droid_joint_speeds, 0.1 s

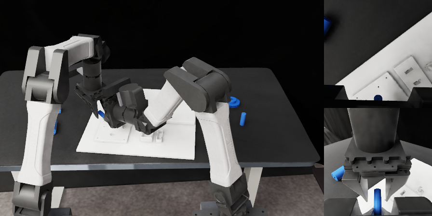R joints 43 110 51 42 0 1, 373 95 67, 71 65 -29, 67 -74 -1, 11. L joints -16 126 111 -72 -6 -58, 395 116 75, 8 9 -99, 67 -74 -1, 35. Camera -542 -43 776, 81 -4 -59, -5 -100 0

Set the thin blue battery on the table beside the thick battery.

[0.00, 0.00, 0.00, 0.00, -0.01, 0.00, 1.00, 0.00, 0.00, 0.00, -0.01, -0.01, -0.01, 1.00]
